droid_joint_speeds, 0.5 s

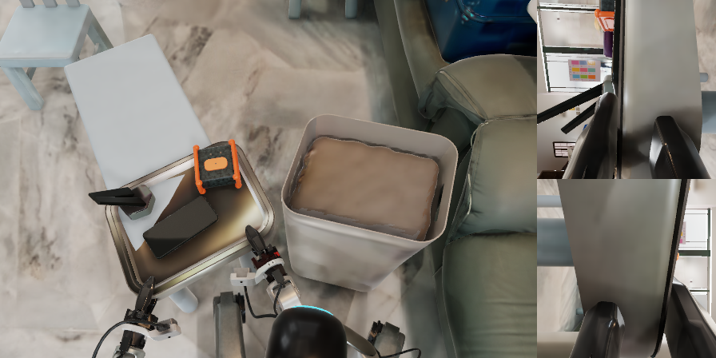R joints -68 -3 57 10 -61 35 11, 346 159 491, 77 64 0, 0 0 100, 19. L joints 20 30 53 -6 37 -47 2, 191 344 491, 100 -4 -1, -1 -1 -100, 14. Camera 2 7 1408, 47 13 -88, 18 -98 -5

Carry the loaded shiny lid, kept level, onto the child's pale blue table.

[0.02, 0.01, 0.00, 0.03, 0.00, -0.01, -0.05, 0.43, -0.01, 0.00, -0.01, 0.03, 0.03, -0.02, 0.04, 0.42]
